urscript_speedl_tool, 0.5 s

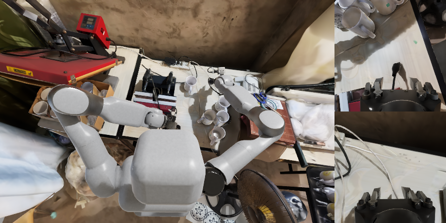R 358 1043 674, 6 82 57, 99 -10 5, 45. L 49 976 306, 35 92 19, -35 32 -88, 56. Camera 1108, 1 93 37, 100 -1 0

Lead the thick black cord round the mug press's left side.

speedl(in_tool([0.039, 0.009, -0.198, 0.08, 0.11, -0.20]), a=5) # right
rq_move(111) # right
speedl(in_tool([0.016, 0.007, 0.031, -0.02, -0.02, 0.11]), a=5) # left
rq_move(93) # left
